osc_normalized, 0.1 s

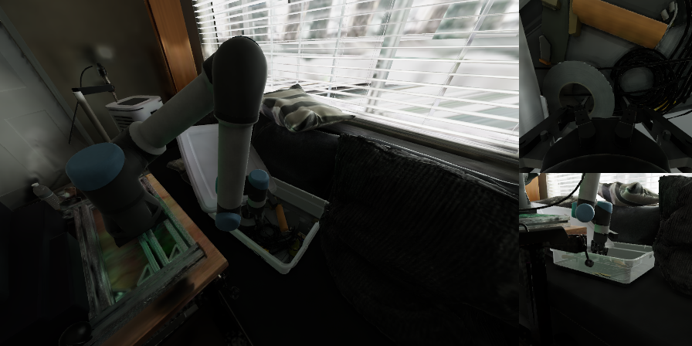R 369 -116 205, -4 16 -99, -29 -95 -14, 60. Camera 40 -546 905, 53 59 -61, 72 -70 -6

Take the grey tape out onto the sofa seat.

[0.000, 0.001, -0.003, -0.003, -0.001, 0.006, 0.53]
